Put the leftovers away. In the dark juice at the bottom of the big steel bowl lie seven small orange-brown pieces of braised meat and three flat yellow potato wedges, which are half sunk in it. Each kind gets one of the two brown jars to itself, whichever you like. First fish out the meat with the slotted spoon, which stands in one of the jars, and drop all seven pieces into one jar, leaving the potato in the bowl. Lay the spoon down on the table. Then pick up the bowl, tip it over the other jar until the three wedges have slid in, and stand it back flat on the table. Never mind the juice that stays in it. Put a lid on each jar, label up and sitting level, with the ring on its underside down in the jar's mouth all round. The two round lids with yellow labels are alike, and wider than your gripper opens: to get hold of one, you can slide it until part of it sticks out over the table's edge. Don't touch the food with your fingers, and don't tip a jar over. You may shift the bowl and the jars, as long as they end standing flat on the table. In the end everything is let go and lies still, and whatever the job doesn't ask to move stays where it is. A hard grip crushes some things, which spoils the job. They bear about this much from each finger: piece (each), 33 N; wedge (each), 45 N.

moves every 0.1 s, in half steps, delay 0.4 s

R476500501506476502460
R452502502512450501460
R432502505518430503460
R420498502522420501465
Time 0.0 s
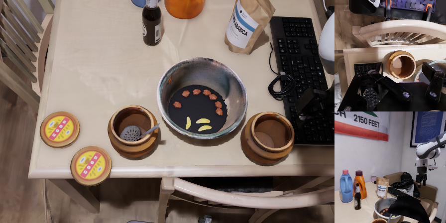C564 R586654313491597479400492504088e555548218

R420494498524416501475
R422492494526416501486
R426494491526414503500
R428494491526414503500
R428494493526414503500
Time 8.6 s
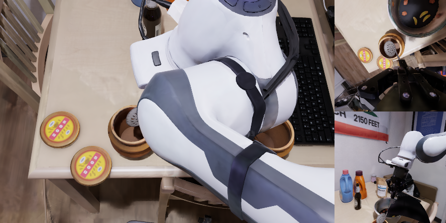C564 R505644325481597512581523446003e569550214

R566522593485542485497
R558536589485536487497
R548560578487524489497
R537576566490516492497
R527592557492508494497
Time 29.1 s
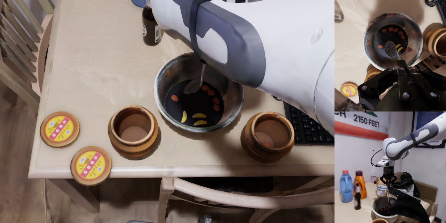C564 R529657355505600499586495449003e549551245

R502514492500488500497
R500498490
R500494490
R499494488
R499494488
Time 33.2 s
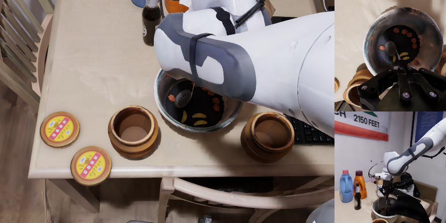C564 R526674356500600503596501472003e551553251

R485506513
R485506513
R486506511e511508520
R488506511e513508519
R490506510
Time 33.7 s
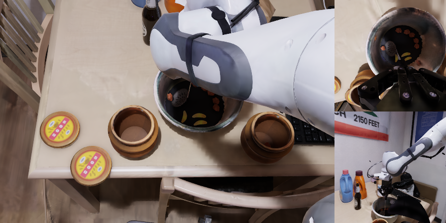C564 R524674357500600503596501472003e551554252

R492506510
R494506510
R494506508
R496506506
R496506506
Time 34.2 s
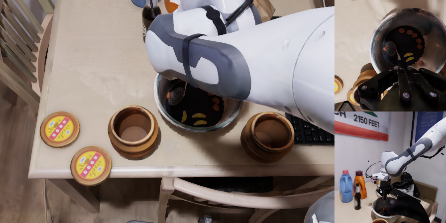C564 R521674358500600504596501472003e552554253

R498506506
R498506504
R498506502
R500506500
hold
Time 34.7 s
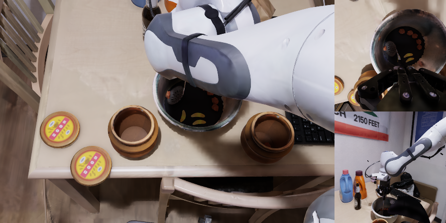C564 R521674358501600504596500473003e552555254

hold
hold
hold
hold
hold
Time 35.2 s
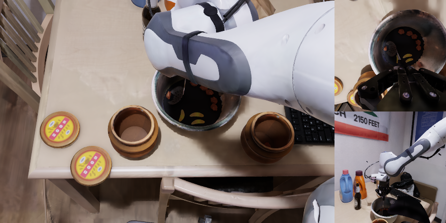C564 R521675359501600503596500473003e553555256

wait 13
R496498500
R490496500
R486494503
R484490505
R484488507
R484486509
R484482511
R485478513
R487474515
R489472515
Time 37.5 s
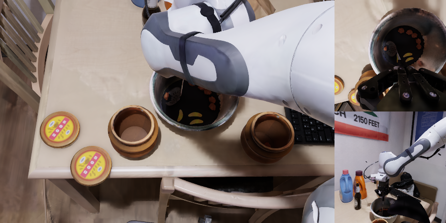C564 R519675358501600503596500473003e552555256

R497472512502500504497
R502472508502500508497
R510474502505504514497
R518472497507508518497
R529476487511516524497
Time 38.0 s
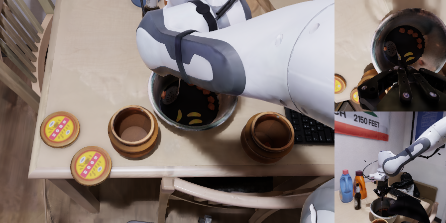C564 R517673359501600503596500473003e552555255

R535480478515522527497
R541482468519526527497
R544482462521528527497
R535482442527550525497
R527482425529572523497
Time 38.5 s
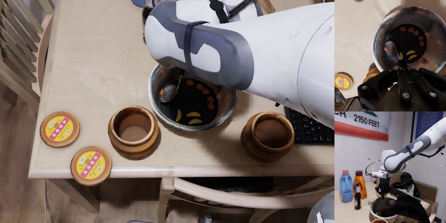C564 R518672358491600503594509466003e552554252

R518476411531584519497
R514468403533586513497
R514450409532580507497
R514434415532578503497
R525416431528564501497
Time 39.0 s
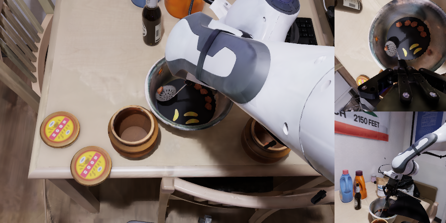C564 R521672349472594521570535437003e546550236

R533402442526552501497e447540310
R534418464522534499497e466536357
R527438481516522499497
R518462491512512501497
R508476498506506502497
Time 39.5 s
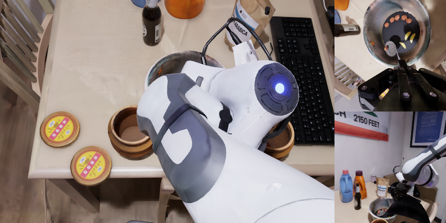C564 R522666335482588543535547419003e534550211

R502482502504502502497
R500482506
R498482506
R498484504
R496488502
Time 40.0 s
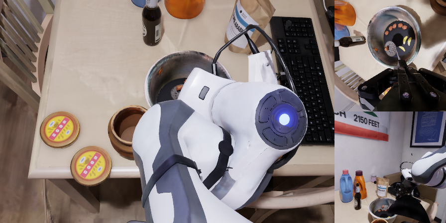C564 R525661332488586549529551419003e530554198

R496494502
hold
hold
hold
hold
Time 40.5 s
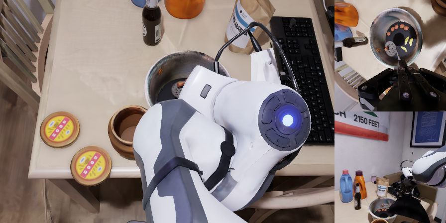C564 R525658332488585551529552420003e530554197

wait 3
R501488482500524500497
R504474460500548500497
R508462446500568498497
R519454435500578490497
R535456438501584486497
R548460446501588484497
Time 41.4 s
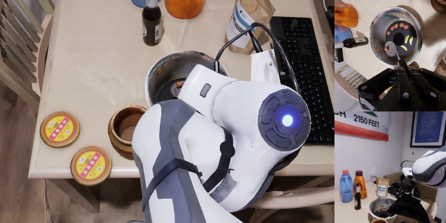C564 R524658332488585551523552418003e529556194

R556470459501590484497
R555476471501590486497
R551480488499590488497
R550482498498588490497
R554484510496588492497
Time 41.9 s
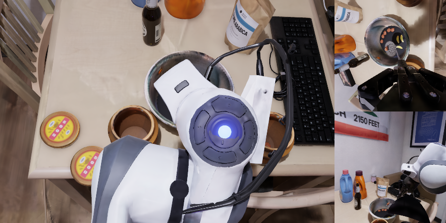C564 R522651321511588546478548415003e510575176

R557486517496588494497
R545490518496562494497e447498576
R551492522494562496497e454486590
R555496522494566500497
R565498525490574506497
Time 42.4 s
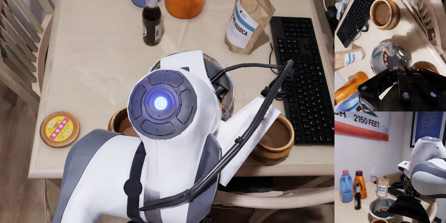C564 R530649318532589531436545437003e495590177

R578498533490578510497
R586496534487568519497
R586492534487558525497
R579488528488540535497
R573484523488526545497
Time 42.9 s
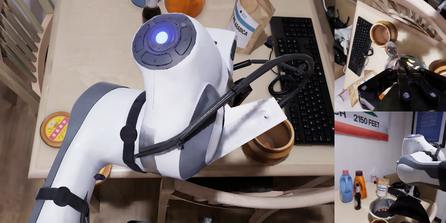C564 R540647320539591514414541469003e486589193

R567482517490512552497
R565484515491502558497
R567490517493498562497
R569494519493496564497
R573498521493496564497
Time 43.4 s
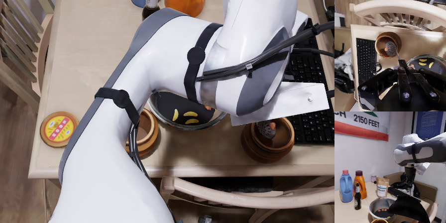C564 R554645323526597500404526492003e487581213

R573500523495494564497
R575504523495494564497
R577506523495494564497
R579510520495492564497
R579514522497492564497
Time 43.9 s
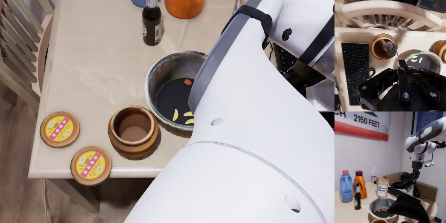C564 R569643323487599497401487495003e509561227

R573520525499492562497
R567524527501492560497
R553520526500492550497
R541514526500494542497
R519494523499496522497
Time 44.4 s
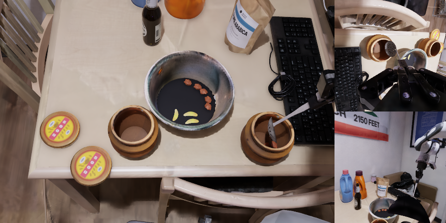C564 R581645323456590495410456496003e538551236

R501476520500496504497
R471454519501492482497
R447440520500486466497
R409440534504476456497
R386446543506466448497
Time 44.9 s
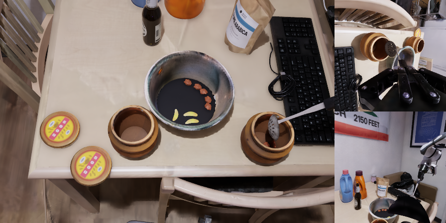C564 R590648326433574495426433494003e569551237

R364464558508454448497
R355480569512446449497
R359498578516440453497
R368508582518436457497
R376516584520434465497
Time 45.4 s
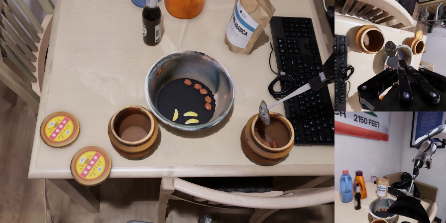C564 R573638333449585488417448479003e556550238

R376520588521434471497
R374524590523432481497
R366530594526432491497e644532578
R378544588522436499497
R391556577520440501497
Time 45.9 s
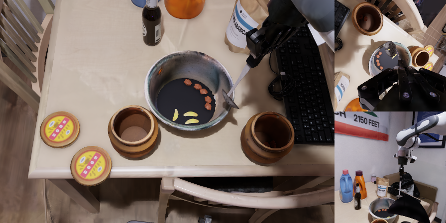C564 R548639344481596481421473445003e546550240

R423572562516448501497
R444584549516454503497
R468562537512468503497
R481542527508480504497
R489518523508488504497
